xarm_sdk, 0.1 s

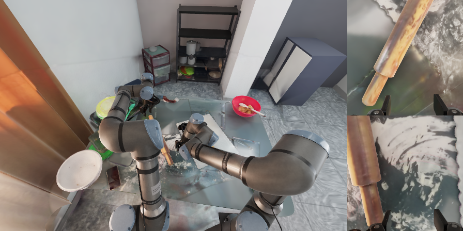R 429 19 94, -10 24 -97, 29 -92 -25, 60. L 676 293 184, -13 11 -99, -81 57 17, 59. Camera -71 48 992, 67 4 -74, 5 -100 0
right.set_servo_cartesian([429.5, 19.4, 93.6, -165.3, 1.2, 17.7])
right.set_gripper_position(578)
left.set_servo_cartesian([675.6, 292.6, 183.7, 170.3, 1.0, -125.2])
left.set_gripper_position(576)

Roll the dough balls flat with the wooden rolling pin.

right.set_servo_cartesian([408.6, 85.5, 85.8, -162.4, 0.1, 25.8])
right.set_gripper_position(582)
left.set_servo_cartesian([746.5, 280.8, 110.0, 162.6, -0.1, -150.6])
left.set_gripper_position(578)
